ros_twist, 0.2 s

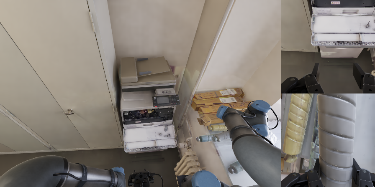R 287 -634 138, 0 0 -100, -97 -24 0, 49. L 102 11 79, 71 4 -71, 5 -100 0, 57. Camera -106 16 983, 69 -3 -72, -5 -100 0

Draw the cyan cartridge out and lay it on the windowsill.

right_twist: {linear: {x: -0.138, y: -0.205, z: -0.092}, angular: {x: 0.00, y: 0.00, z: -0.16}}
right_gripper: {position: 0.009}
left_twist: {linear: {x: 0.000, y: 0.000, z: 0.000}, angular: {x: 0.00, y: 0.00, z: 0.00}}
left_gripper: {position: 0.058}
